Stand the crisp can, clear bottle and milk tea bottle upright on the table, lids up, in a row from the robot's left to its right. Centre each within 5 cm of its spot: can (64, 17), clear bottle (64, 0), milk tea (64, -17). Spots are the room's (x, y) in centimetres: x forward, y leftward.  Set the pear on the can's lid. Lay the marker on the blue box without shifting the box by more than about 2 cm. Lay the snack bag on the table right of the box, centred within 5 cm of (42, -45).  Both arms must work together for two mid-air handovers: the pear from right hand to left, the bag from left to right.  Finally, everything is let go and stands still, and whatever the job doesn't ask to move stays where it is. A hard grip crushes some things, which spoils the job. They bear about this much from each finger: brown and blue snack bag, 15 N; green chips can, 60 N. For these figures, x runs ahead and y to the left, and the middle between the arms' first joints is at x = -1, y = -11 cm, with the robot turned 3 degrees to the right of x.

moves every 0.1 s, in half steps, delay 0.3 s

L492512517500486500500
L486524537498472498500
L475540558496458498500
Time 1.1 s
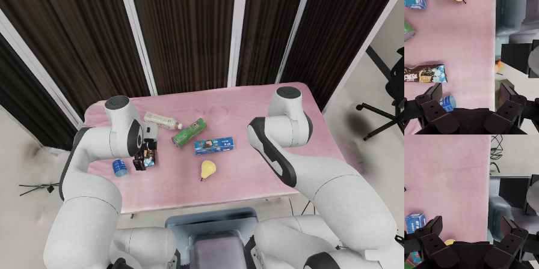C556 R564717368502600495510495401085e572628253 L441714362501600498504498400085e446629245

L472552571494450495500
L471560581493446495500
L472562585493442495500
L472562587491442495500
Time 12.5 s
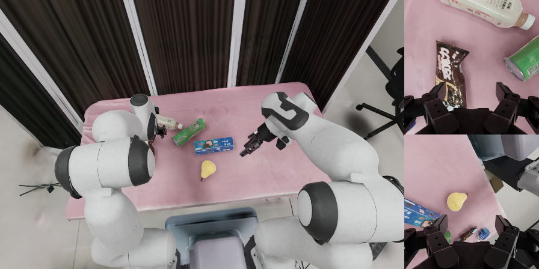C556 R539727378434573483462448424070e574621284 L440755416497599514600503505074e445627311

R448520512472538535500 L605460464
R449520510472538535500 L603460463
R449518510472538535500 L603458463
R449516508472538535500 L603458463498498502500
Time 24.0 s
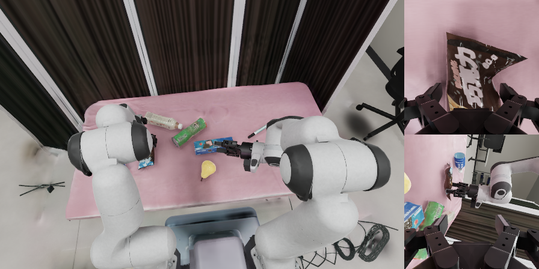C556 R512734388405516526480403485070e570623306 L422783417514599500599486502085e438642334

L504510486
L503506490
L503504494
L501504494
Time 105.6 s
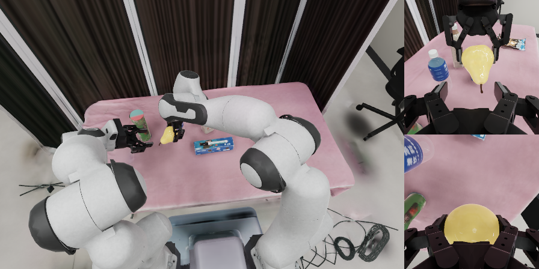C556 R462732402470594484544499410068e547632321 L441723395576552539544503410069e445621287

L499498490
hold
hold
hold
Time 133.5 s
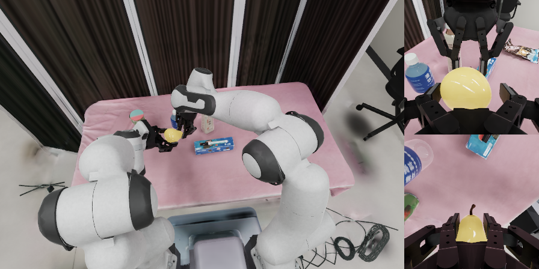C556 R473736407467591476558500418035e550633326 L465730400571553547556498418085e450621285

L508504499500502500460
L506504497500502500460
R496498500 L506504497500502500460
R494498499 L504504496500502500460
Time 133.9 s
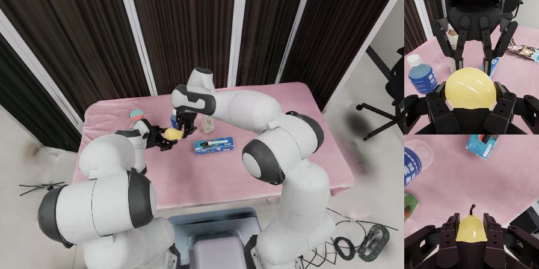C556 R473736407467591476558500419035e550633326 L465731402570553548557500418066e449621286

R494498499 L504502496
R494498499 L504502496
R494496499 L504502496
R494496499 L504502496
R494496499 L504502496
R494496499 L504502496
R494498499 L504502496
R494498499 L504502496
R494498499 L504502496
R494498499 L504502496
R494496499500500500535 L504502496
R496496500500500500535 L504502496
R496496500500500500535 L504502496
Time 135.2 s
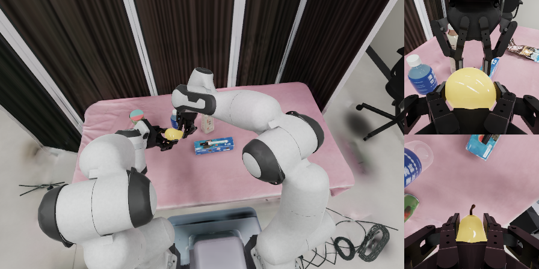C556 R473736407467591476558500418035e550633326 L465731402570553548557500418066e449621286

R498498500500500500527 L504502496
R508500503498502498518
R515504506498504498509 L496496500
R534490516 L490494501
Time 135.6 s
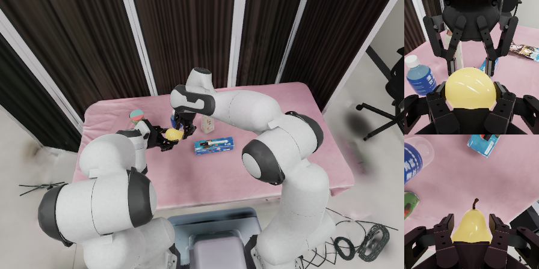C556 R471735406467591476559500419057e550633326 L466731402570553548556500417066e449621287

R549472528 L490492501
R569452530 L479484494
R582438525 L467476488
R589434514 L456468481
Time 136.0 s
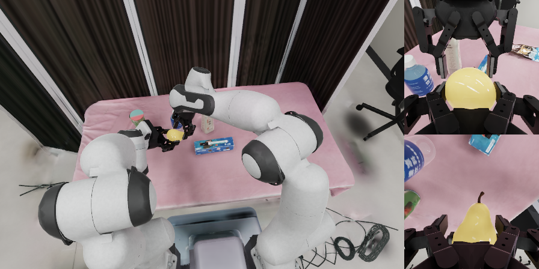C556 R471734407467591477558500419070e550633326 L467732401571553547555500417066e449621287

R574452504 L460468479
R576460489500494498500 L449460486
R581464477500492496500 L438456495
R592464468498492496500 L425450505496502498490
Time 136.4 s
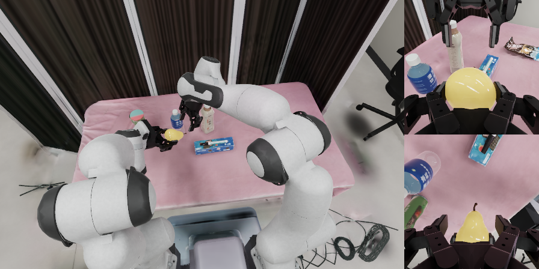C556 R481723413465591477555500417070e554631324 L463731402570553548556501417066e449621286

R582476469498492496500 L437456507
R576482466500492496500 L437460527
R570488466500492496500 L437466543496504496490
R567490463500492496500 L433472557496506496490
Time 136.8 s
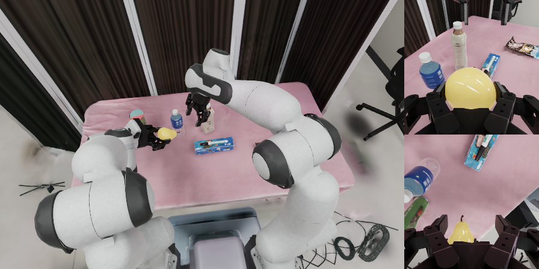C556 R489716413465591477555500417070e557629320 L454726402570553548556502417066e448621285

R556498466500494496500 L426476568496506496490
R544504471500494498500 L419480573494506495490
R533510476498494498500 L419482575494506495490
R527514477498494498500 L419482577494506495490
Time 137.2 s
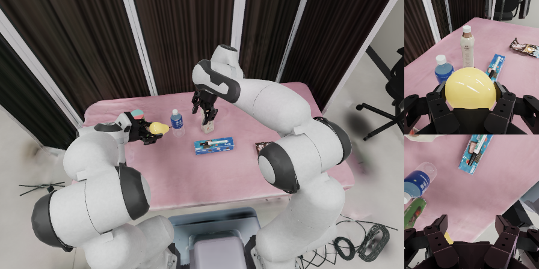C556 R495713411465591477556500417070e559627317 L446722408570553548555503417066e445621289

R525514479498494498500 L419482577494504495490
R524514481498494498500 L419480575494504495490
R524512485500494498500 L419480575494506495490
R517506488 L417480573494506495490
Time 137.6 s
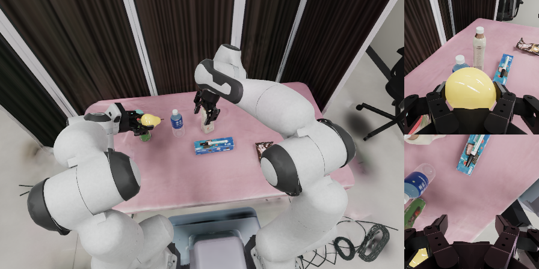C556 R497712410465591477556500417070e560626315 L436719418571553547554503416066e438623298

R511500493 L417480573494506495490
R502498496 L422500568494506497490
L429516560492506497490
L440528549492506497490
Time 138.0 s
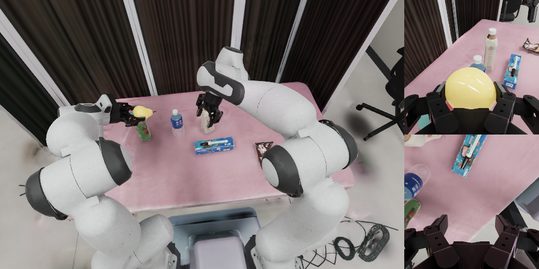C556 R500714408467591476558500418070e561626314 L426717428572552546552503415066e431627307

R498502504 L451526539492506497490
R496502504 L463526526494504497490
R496502504 L472522515494504497490
R496502504 L479518506
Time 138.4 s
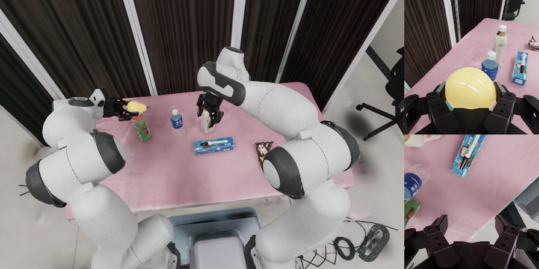C556 R500713407467591476558500419070e561625313 L419721436573553544551502414066e425631315

R496502504 L482514500
R496502504 L484512498
R496502504 L484510496
R496502504 L484512496
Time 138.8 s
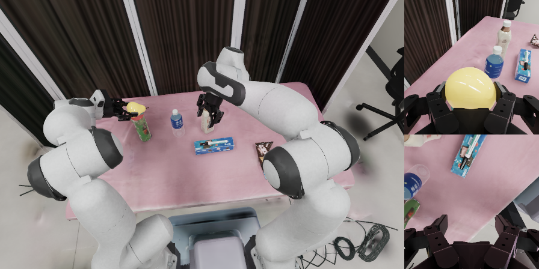C556 R500713407467591476558500419070e561625313 L417725438573553543551500414066e422634319

R498502504 L484512498
R498502504 L482508498
R497502506 L482502498
R497502506 L482502498
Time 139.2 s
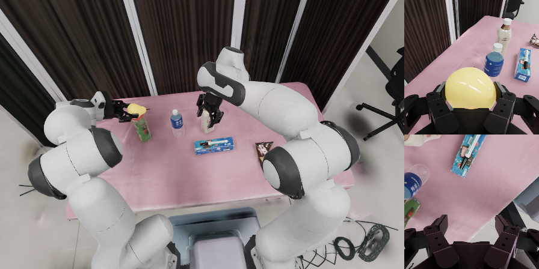C556 R500713407467591476558500419070e561625313 L417727438574552543551499414066e422635320

R497500506 L482502498
R497498506 L482502498
R498498504 L482502498
R500498504 L484502498
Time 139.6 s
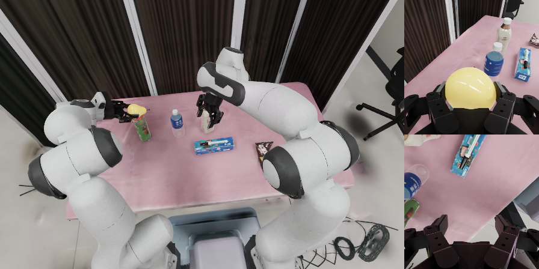C556 R500714407467591476558500419070e561625313 L417728438574552543551499414066e421635320

L488502497
L492504497
L496504498
L498504498
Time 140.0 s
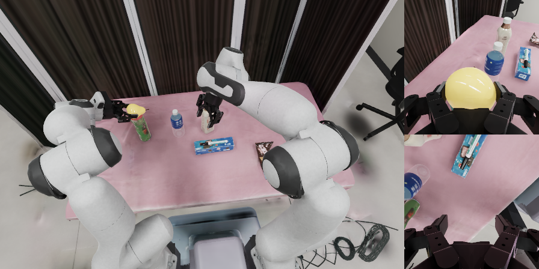C556 R500714408467591476558500419070e561625313 L416727438574553542550499413066e421636320

L500504498
L500504498
L500504498
L500504498
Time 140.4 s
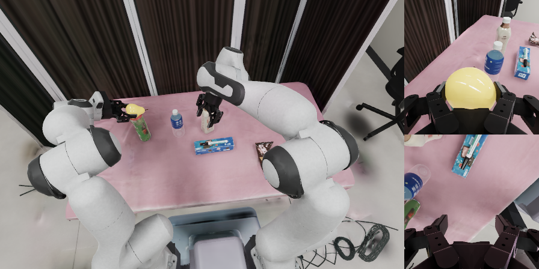C556 R500714408467591476558500419070e561626314 L415728438574553542549499413066e420636321

L500504498
L500504498
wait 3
L502502500
L504502500
L506502503
L508502503
L508502503
L508502503
L506500503500498500519
L506500503500498500519
L506500503500498500519
L506496505502498500512
L505488507
L503482506
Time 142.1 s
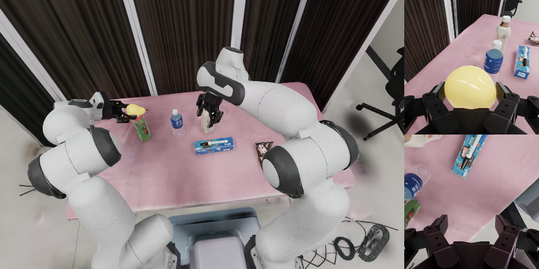C556 R500714408467591476558500419070e561626314 L415729437574553541549498413082e420636321

L503482506
L502482504
L502482504
L502486504
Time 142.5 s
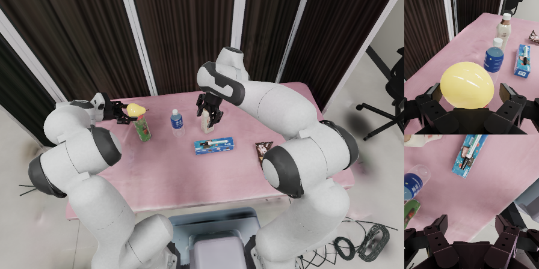C556 R500714408467591476558500419070e561626314 L416730438574554541549499413085e420636321

L502492502
hold
hold
L502504498
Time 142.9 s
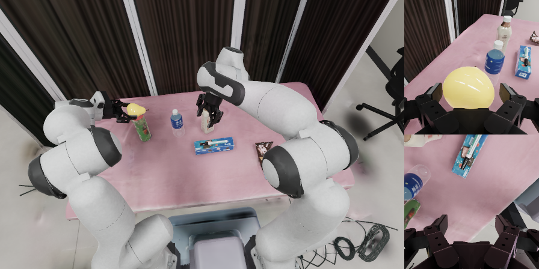C556 R500714408467591476558500419070e561626314 L416728438574553542550500413085e421636321

L500504498
L500504498
L500504498
hold
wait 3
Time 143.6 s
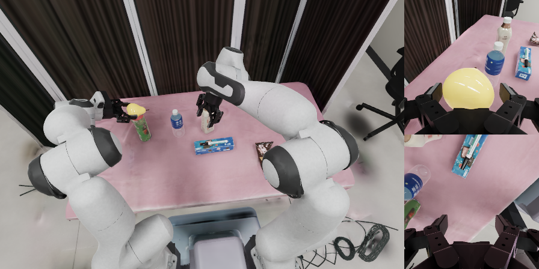C556 R500714408467591476558500419070e561626314 L416728438574553542550500413085e421636320

hold
hold
L498500504
L495500506
L495500506
L495500507
L493500509
L493500509
L495500509
L495500509
L495500509
L495500509
L495502507
L495502506
L498502504
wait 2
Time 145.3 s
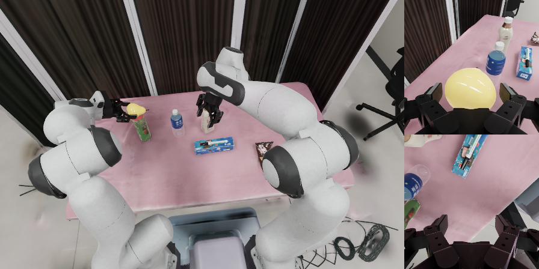C556 R500714408467591476558500419070e561626314 L415727439573553543550500413085e421636321

hold
L502498496
L502498496
L502498496
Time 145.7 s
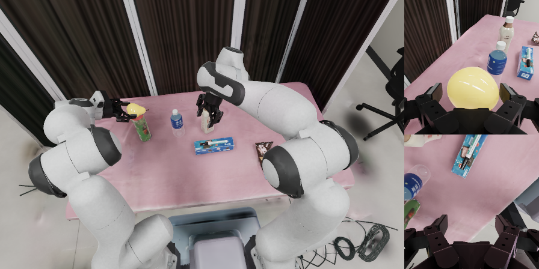C556 R500714408467591476558500419070e561626314 L415728440574553543550500413085e420637321

L502498496
L502498496
L502498496
R500498500500500500515 L491492489
R500498500500500500515 L482484482
R500500500500500500512 L461468469
L444454459
L454458463
L451450456
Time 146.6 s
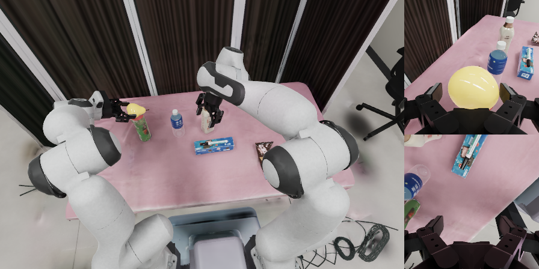C556 R500714408467591476558500419085e561626314 L413727439574552543551500414085e420636321

L451446452
L447442450
L458434447
L472432448
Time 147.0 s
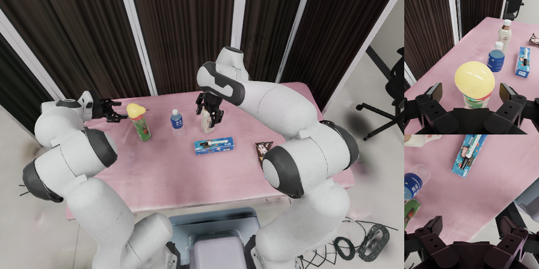C556 R500714408467591476558500419085e561626313 L405721435574551544551501414085e418635318

L487436452
L497444457
L500456462
L504466464
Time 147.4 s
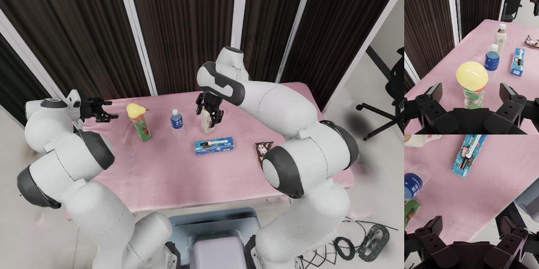C556 R500714408467591476558500419085e561626313 L398712429574551544551501414085e419633314

L506474464
L510478467
L510480467
L512480467
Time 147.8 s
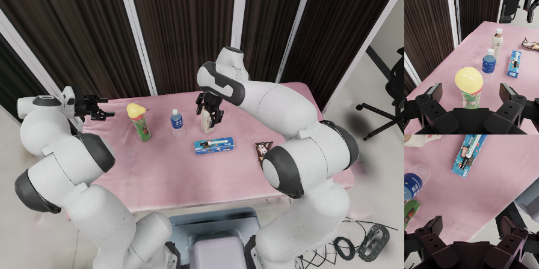C556 R500714408467591476558500419085e561626313 L398706427574552544550501414085e420631311

L510480467
L510484467
L509488471
L507494473
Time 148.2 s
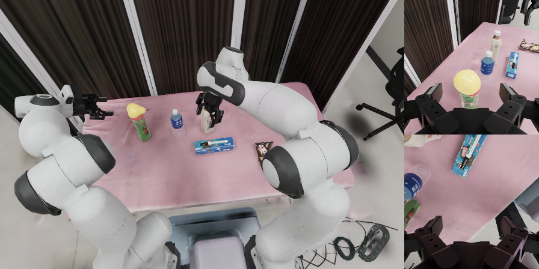C556 R500714408467591476558500419085e561626313 L398704426574551543550501413085e421630310

L507496475
L507498475
L507498477
L506498481
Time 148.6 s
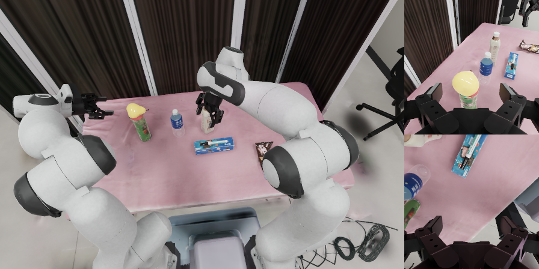C556 R500714408467591476558500419085e561626313 L398702425574552543550501413085e422629308

L506498487
L505498493
L504500498
L504502502
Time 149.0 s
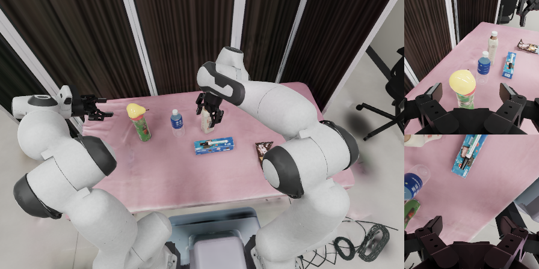C556 R500714408467591476558500419085e561626313 L399702422574552543550500413085e423629307

L502502504
L499502506
L497502506
L495502506
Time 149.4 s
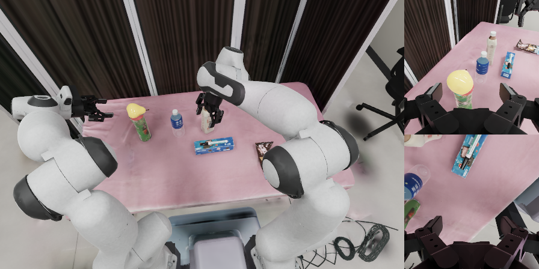C556 R500714408467591476558500419085e561626313 L399702421574553542550500413085e424628306

L495502506
L495502506
L497502506
L497502506
L497502506
L497502506
L497502506
L497502506
L497502506
L497502506
L498500504
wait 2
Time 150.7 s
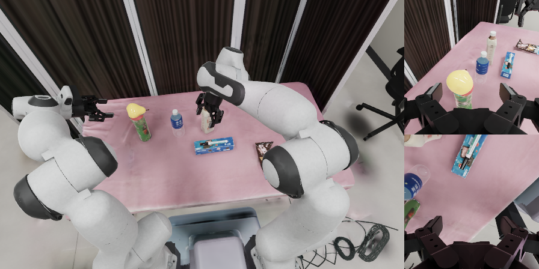C556 R500714408467591476558500419085e561626314 L399702422574553542550500413085e424628307

hold
hold
hold
hold
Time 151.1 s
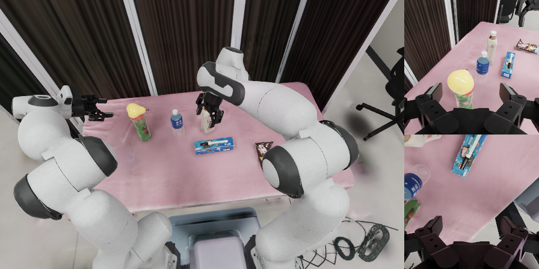C556 R500714408467591476558500419085e561626314 L399702422574553542550500413085e423628307

done
